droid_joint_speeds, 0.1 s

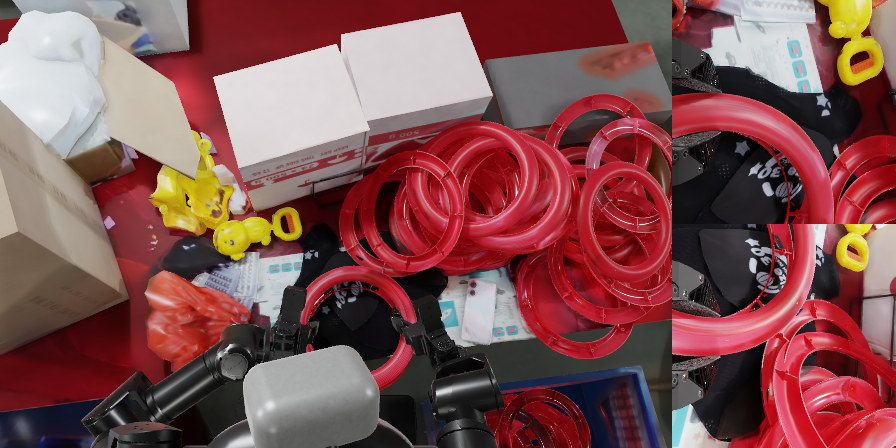R joints 27 -18 1 -138 -4 60 15, 355 -205 74, 63 24 -74, 36 -93 0, 40. L joints -12 34 -49 -123 87 42 77, 328 52 71, 49 -9 -87, -19 -98 0, 39. Camera 79 -40 1384, 35 0 -94, 0 -100 0

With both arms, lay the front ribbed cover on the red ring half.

[0.03, 0.00, 0.00, 0.04, 0.00, -0.07, 0.00, 1.00, 0.02, 0.00, -0.02, 0.01, -0.04, -0.02, -0.03, 1.00]
